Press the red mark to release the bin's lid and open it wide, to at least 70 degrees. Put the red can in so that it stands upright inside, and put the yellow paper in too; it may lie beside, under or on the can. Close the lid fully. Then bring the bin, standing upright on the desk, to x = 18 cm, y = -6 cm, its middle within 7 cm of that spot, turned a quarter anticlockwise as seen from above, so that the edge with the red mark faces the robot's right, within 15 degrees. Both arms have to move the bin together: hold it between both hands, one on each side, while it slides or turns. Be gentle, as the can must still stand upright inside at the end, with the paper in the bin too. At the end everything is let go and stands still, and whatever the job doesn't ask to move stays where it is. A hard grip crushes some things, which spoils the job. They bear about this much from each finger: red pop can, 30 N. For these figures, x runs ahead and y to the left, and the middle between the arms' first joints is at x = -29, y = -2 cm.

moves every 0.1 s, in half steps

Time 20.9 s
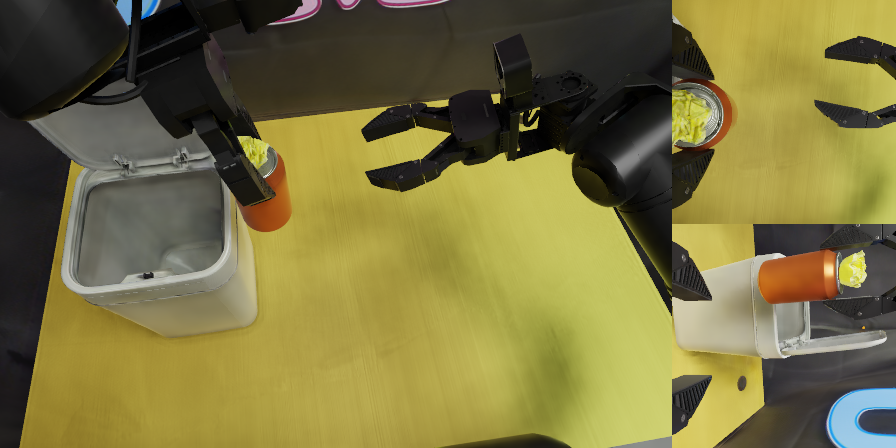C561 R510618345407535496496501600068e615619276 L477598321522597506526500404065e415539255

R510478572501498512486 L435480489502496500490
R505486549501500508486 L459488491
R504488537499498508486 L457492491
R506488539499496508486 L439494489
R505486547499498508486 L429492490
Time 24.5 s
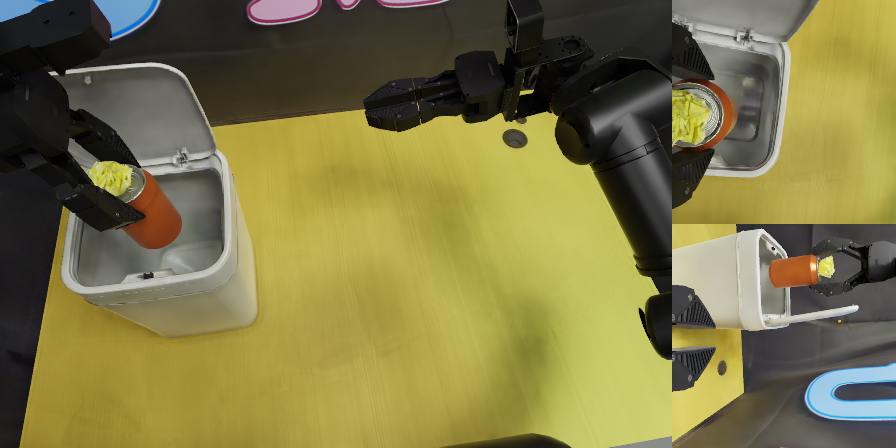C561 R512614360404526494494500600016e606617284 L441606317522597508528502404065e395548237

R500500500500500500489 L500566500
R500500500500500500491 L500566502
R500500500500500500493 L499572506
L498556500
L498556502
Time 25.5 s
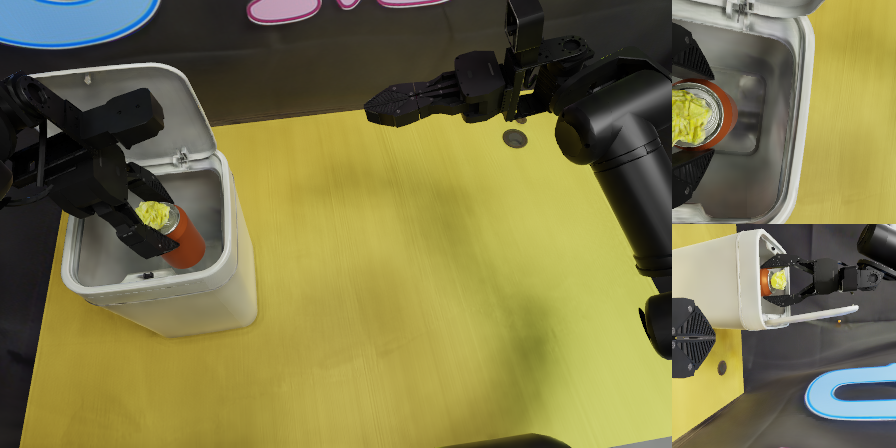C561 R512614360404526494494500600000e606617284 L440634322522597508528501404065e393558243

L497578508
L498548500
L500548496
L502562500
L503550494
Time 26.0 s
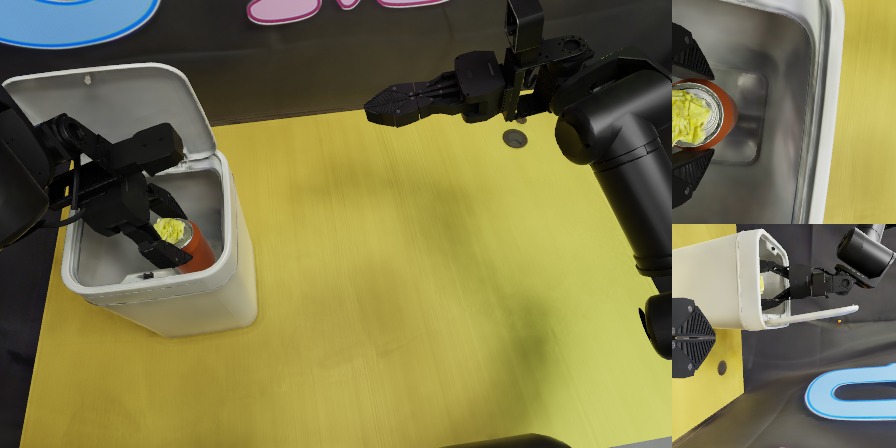C561 R512614360404526494494500600000e606617284 L440649323522597507528501404065e393564246

L503552494
L504564500
L502552496
L506550497
L510562501
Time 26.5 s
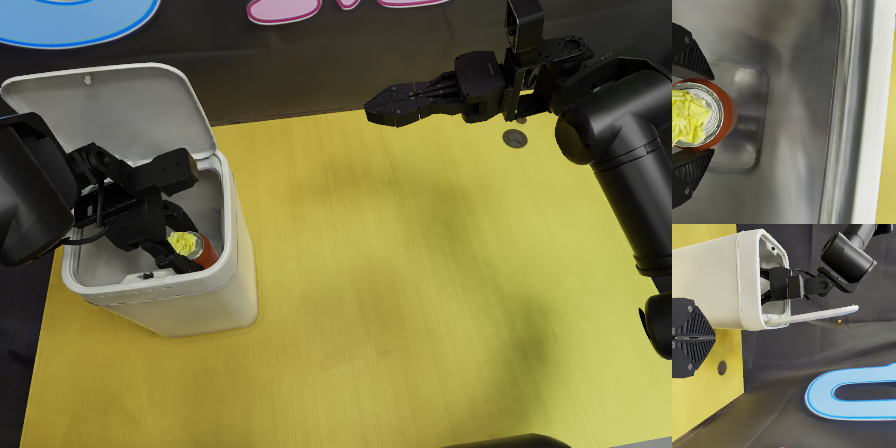C561 R512614360404526494494500600000e606617284 L441661324522597508528501404065e393568249

L507550495
L503540494
L504544500
L504544496
L502536496
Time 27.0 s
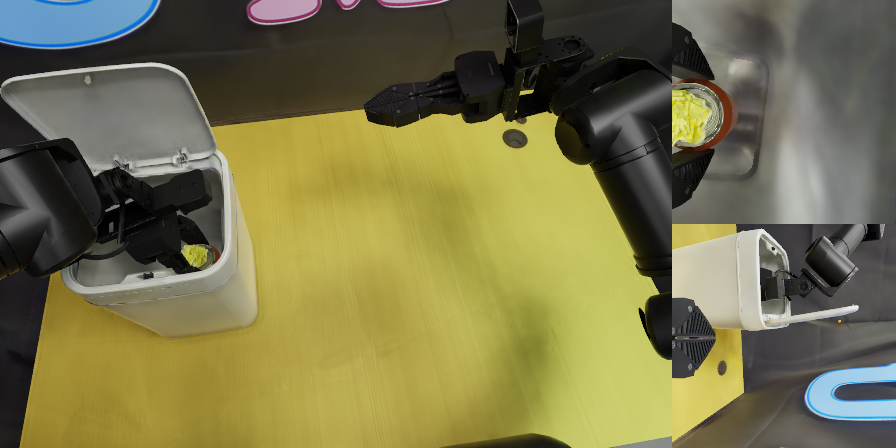C561 R512614360404526494494500600000e606617284 L442672324522597507528501404065e394572252

L500520498
L498510496
L500502498498498500514
L500502498498498500514
L498502500500500500511e496510498
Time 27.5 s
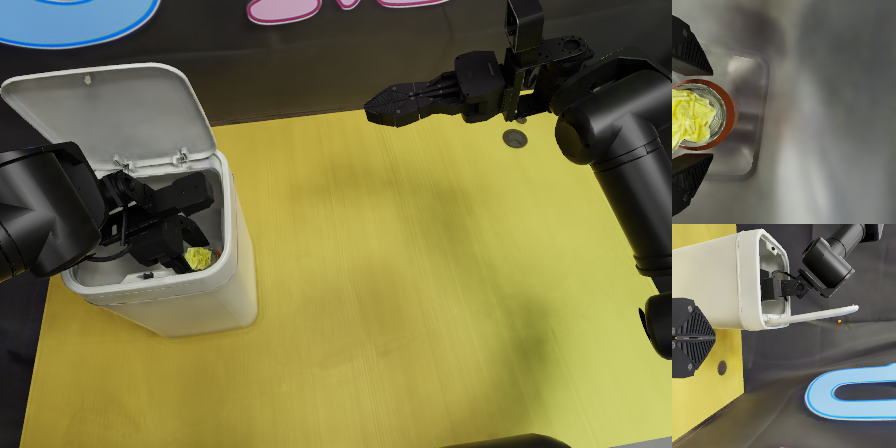C561 R512614360404526494494500600000e606617284 L443673324522597507528500404075e394573253

Le496510498
L500474496
L500444498
L498426504
L496424504
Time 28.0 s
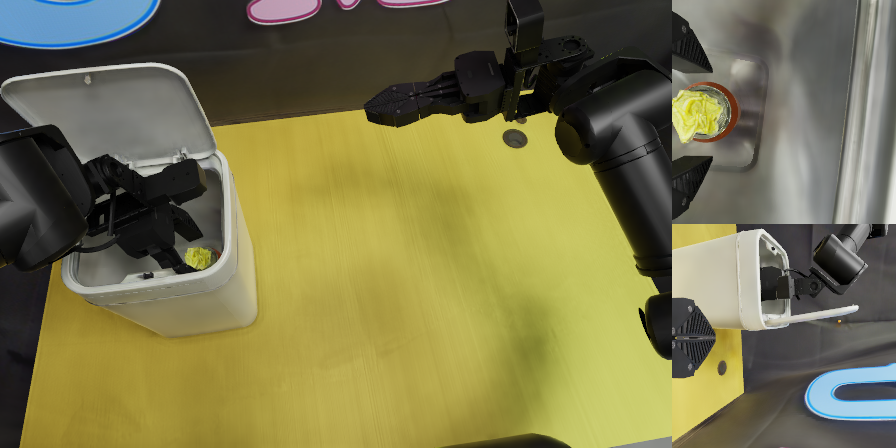C561 R512614360404526494494500600000e606617284 L442663323522597506528499404077e393570250

L496446504
L494446503502500500493
L492434499500500502493
L492436503502500502487
L494434503504500500486
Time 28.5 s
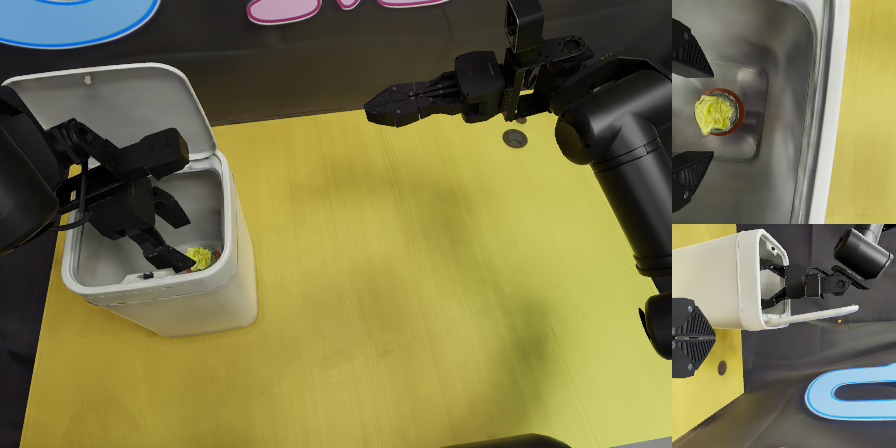C561 R512614360404526494494500600000e606617284 L441649322522597505528499404067e393564247

L492430499502500500486
L492434503502500500486
L492436499502500500486
L489430495502500500486
L487426494504500500486
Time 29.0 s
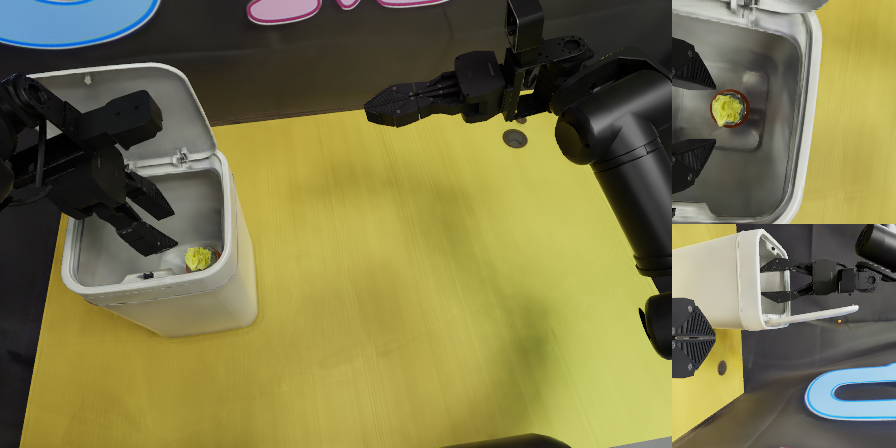C561 R512614360404526494494500600000e606617284 L439632321522597505528499404045e392558243

L485426490504500500486
L483428486502500500486
L483428486502500498486
L487454492502498498486
R484488500 L466468494503502494486
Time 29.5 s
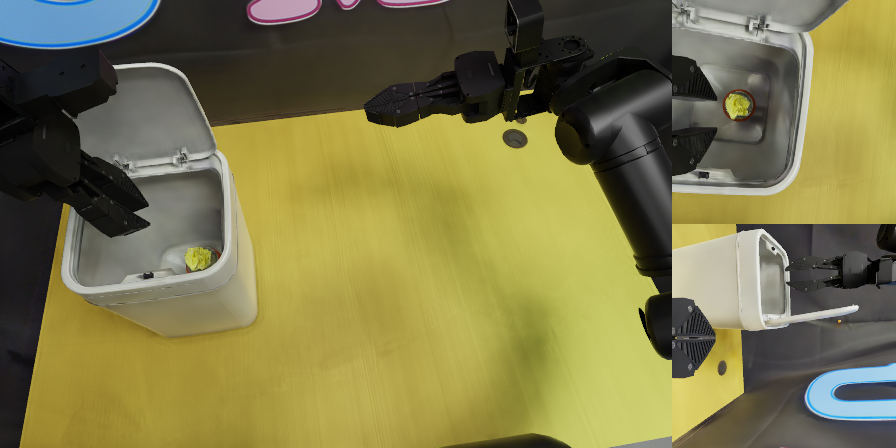C561 R512614360404526494494500600000e606617284 L436617317523597506527500404023e391555236

R468476500500498502500 L445470488501506490486
R460468500 L435466491503506488487
R453466503500500504500 L432478492503508488489
R447462504 L426490494504508486492
R444460500500498504500 L424498494504508484494
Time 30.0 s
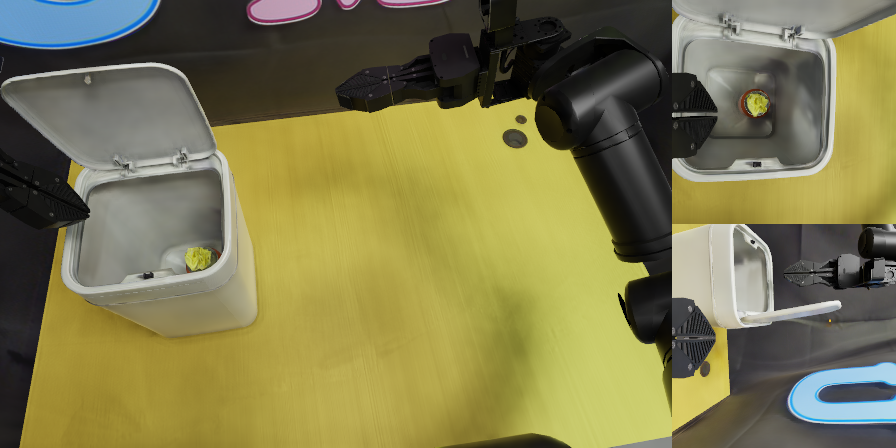C561 R500606360403524494494500600000e599615288 L420611314535594506518499402002e386562229

R464470500 L450502496503504490500
R464472502500498504500 L452516499501504492500
R451464505 L442526496501510488500
R439456501500500504500 L428536494502508484500
R443456502 L448554494499504488500
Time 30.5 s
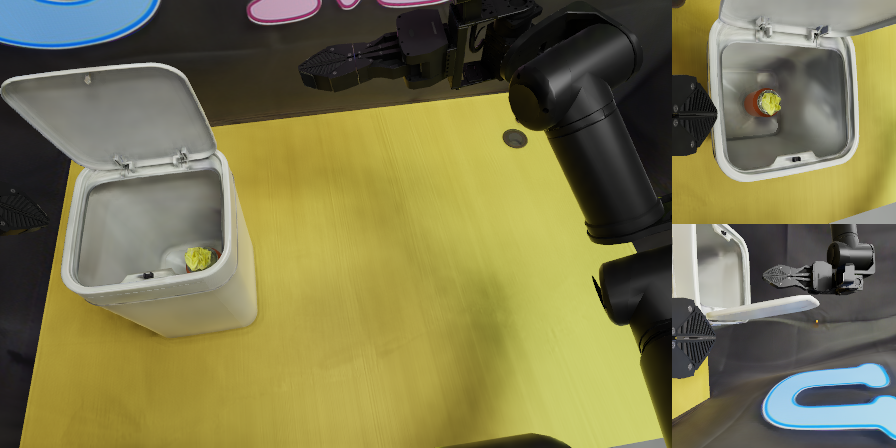C561 R488597361402521493493500600000e591612293 L406616314545589505510501400000e384569228

R450462500500498504500 L470564499499502494500
R458466501 L482560498498502496500
R466476502 L484548498498502496500
R480484502 L488532497
R484488500500500502500 L492528497
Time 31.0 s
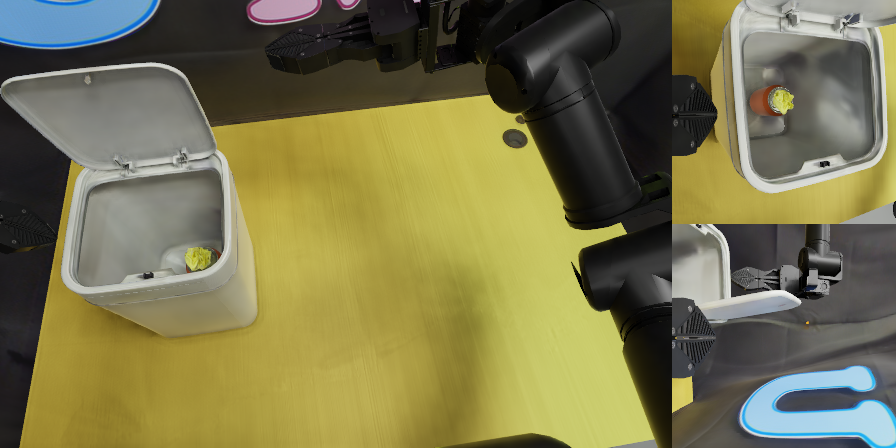C561 R479590361402519492492500600000e584608296 L403627314549587504508500400000e383573230

R484490502 L496526500
R484488502 L494526497500502500500
R488490503 L494520497
R490494503 L494518497
R492496501 L494516497
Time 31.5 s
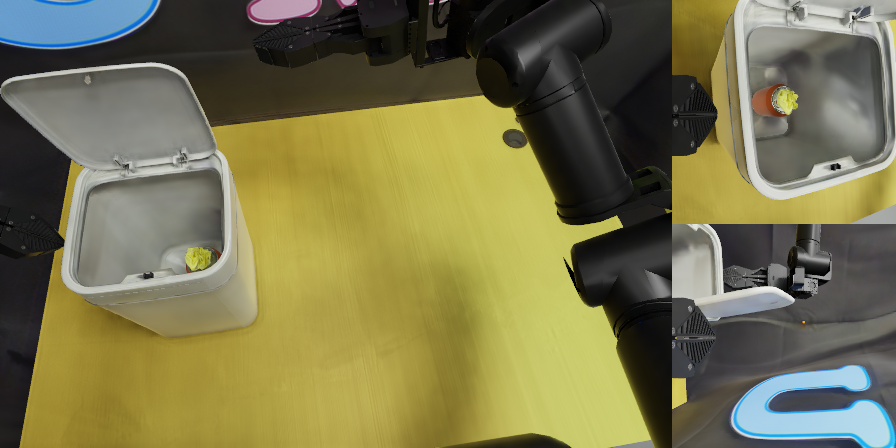C561 R476588361402518492492500600000e582607297 L403631314549587504507501400000e383574230

R492494501 L494514497498500498500e502494504
R492494501500500502500 L494514497e502494504
R492496501 L492514499
R494496501 L496510500
R498498502 L496506498
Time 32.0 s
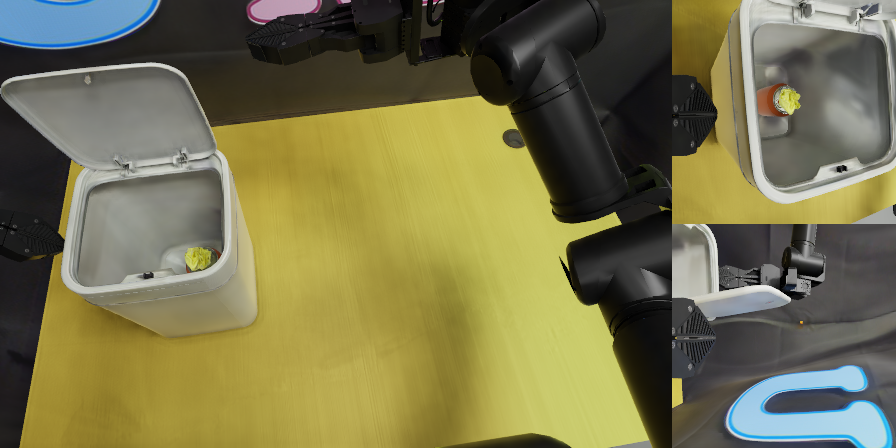C561 R474586361402517491491500600000e580607298 L402634314550586504507500400000e384573231

L496504498
L496504498
L498504498
L498504498
hold
hold
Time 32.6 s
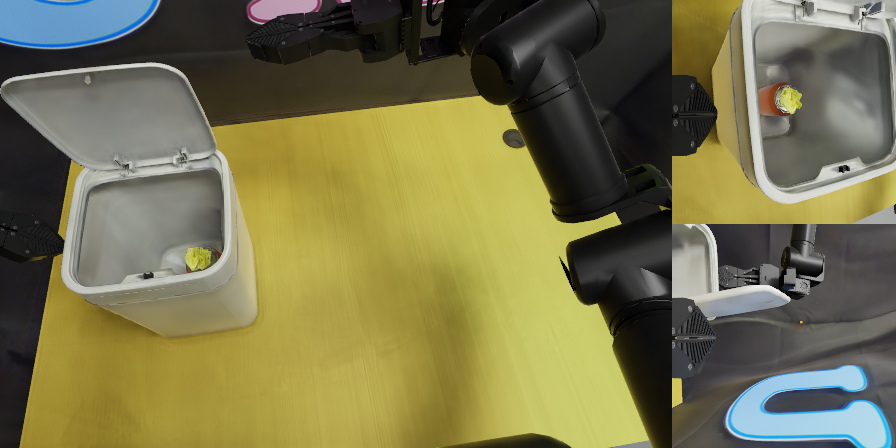C561 R474586361402517492492500600000e580607298 L402634314550587503507500400000e384573231

hold
R470498495
R441494489
R453496485
R455496487
R443496490
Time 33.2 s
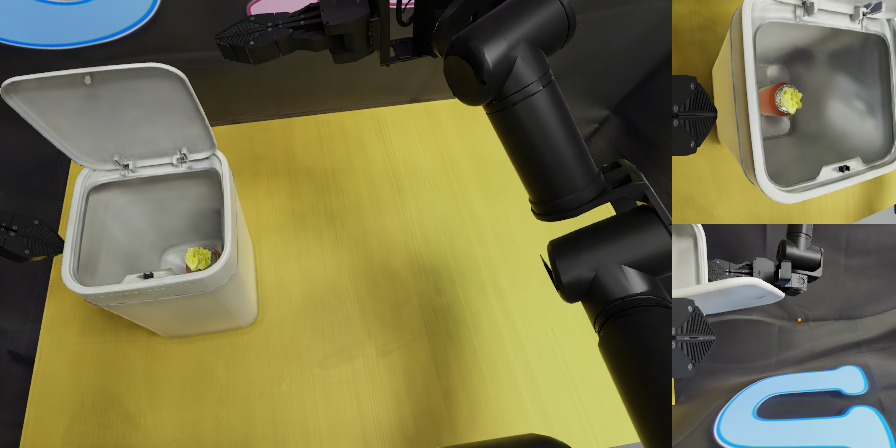C561 R463585360402517492492500600000e574606298 L402634314550587503507500400000e384574231

R428494480
R430496476
R431496472e471482505
R433496470500498498500e475478505
R461502453503498492500
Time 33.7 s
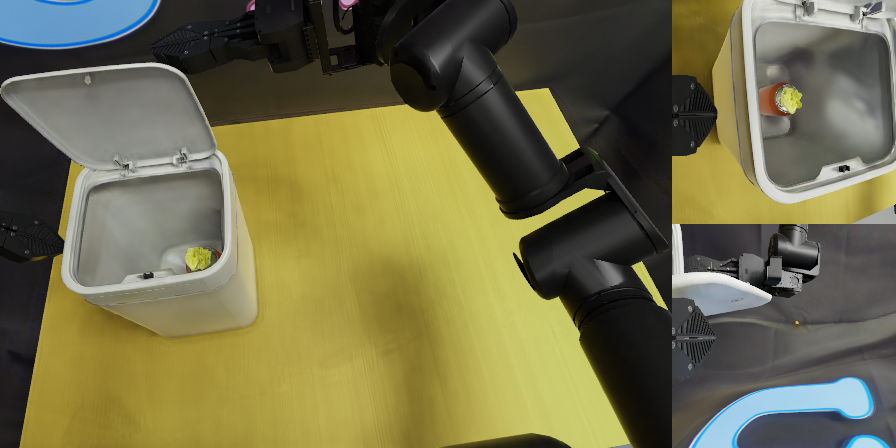C561 R447584353402518492492501600000e566603299 L402634314550587503507500400000e384574231

R481500432503496492500
R492500427503494492500
R496510429501496492500
R496514427501496490500e524504499
R498518427501496490500e526500501
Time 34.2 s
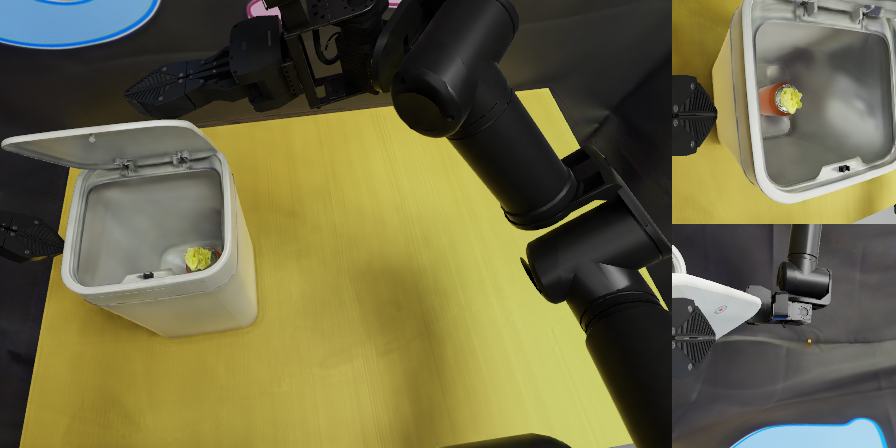C561 R444586336404526490489500599000e569605299 L402634314550587503507500400000e384573231

R499528434503496488500
R495534433503494488500 Le502488502
R495540435501494488500 Le502488502
R493548439501496490500
R492554443501496490500
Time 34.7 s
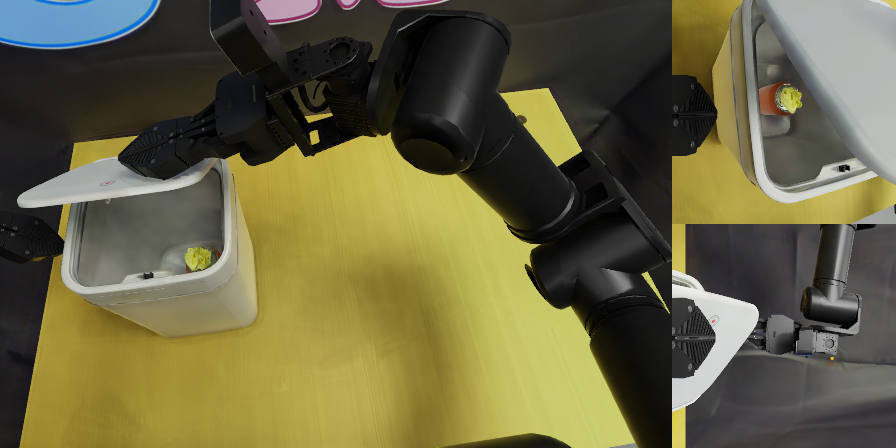C561 R443595320407535488486499599000e570607298 L402634314550587503507500400000e384572231

R492556445499494488500e508506497
R489556451501494488500e508502499
R491560459503496488500
R491546469501496492500
R489552471499496492500
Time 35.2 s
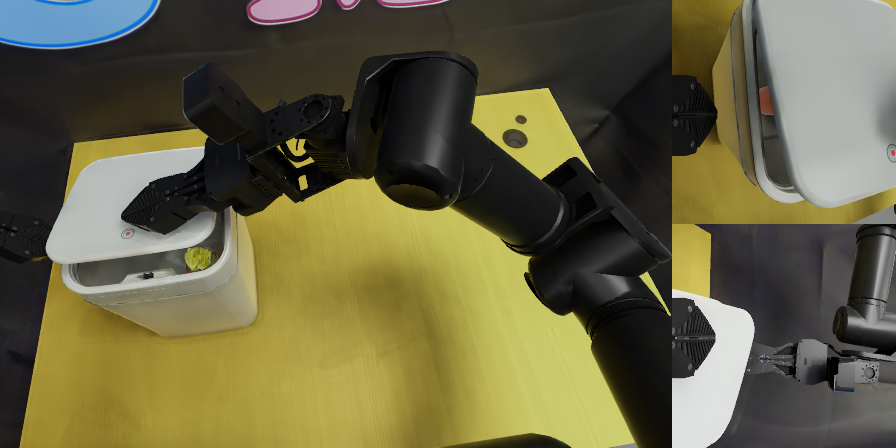C561 R440607311411543485483499599000e571610297 L402634314550587503507500400000e384572231

R486560466501496492500
R487560468501496494500
R493550477498498496500e508506497
R497542488e512502499
R504538496
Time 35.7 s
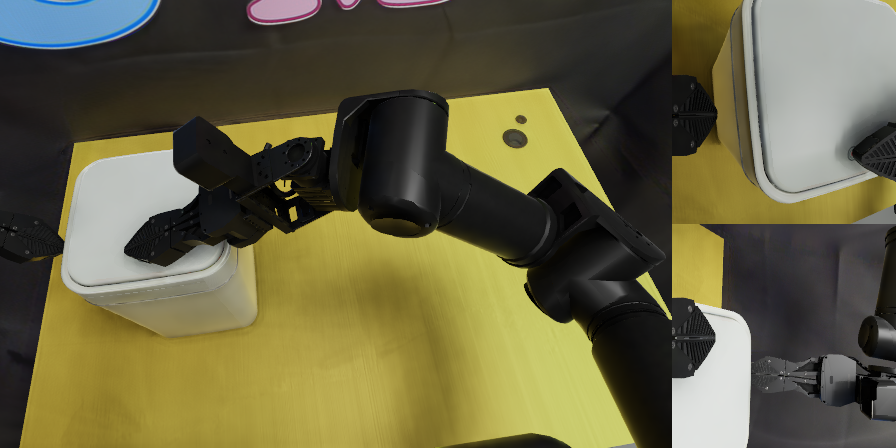C561 R437618306413546484481500598000e571612296 L402634314550587503507500400000e384572231

R504524500
R504516500
R508484505
R513456511
R534454524500506500500
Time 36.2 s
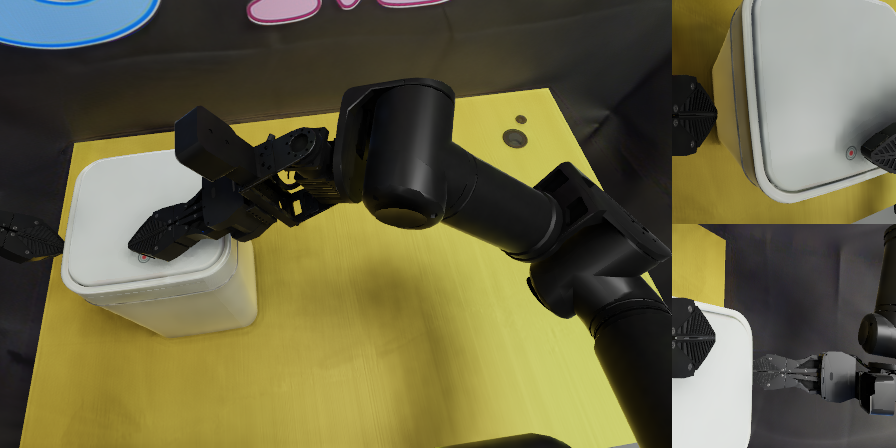C561 R440615307413547484482501598000e572610297 L402634314550587503507500400000e384572231

R553466530502512502500
R557484531502514502500 Le502488502
R557494527500514502500 Le504488502
R563504527500514502500 L496500498
R565508529500516502500
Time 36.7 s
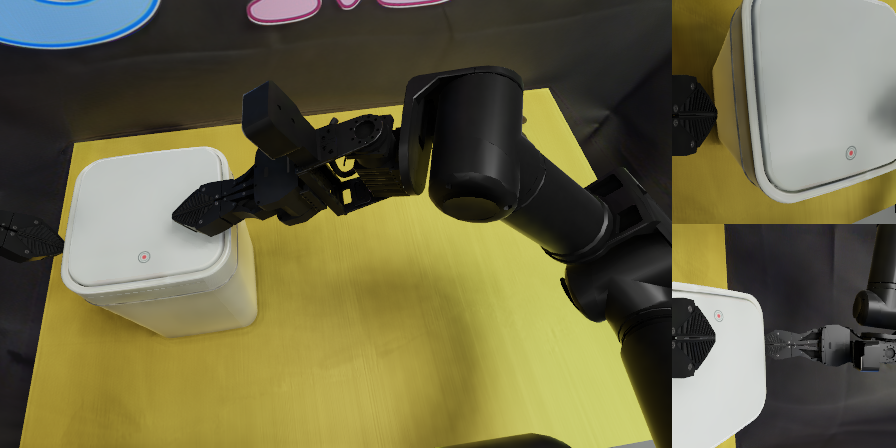C561 R454612315411545496495499600000e584612295 L402634314550587503507500400000e384571232

R565512531500516502500
R565514531500516502500
R561514531500518502500
R547528533500518502500
R536544538500520502500
